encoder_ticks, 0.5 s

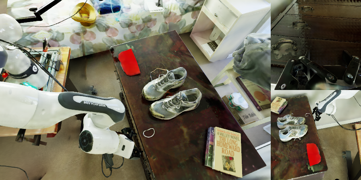R joints -66 58 33 -108 21 180 -91, 587 -371 -80, 55 5 -83, -28 95 -12, 89. Camera 568 -474 731, 2 46 -89, 100 -4 -1
1293,2704,2426,822,2287,4102,1016,89

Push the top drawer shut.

1328,2717,2410,855,2290,4090,1035,88
